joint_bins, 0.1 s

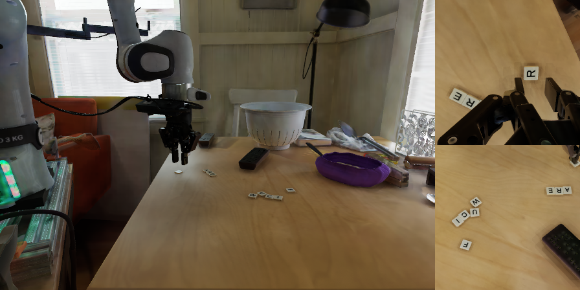R joints 22 13 -10 -156 7 168 -28, 380 73 40, -2 0 -100, -56 83 1, 31. Camera 165 -665 291, 40 88 -26, 91 -42 -1

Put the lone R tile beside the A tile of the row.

128 128 128 128 128 128 128 91
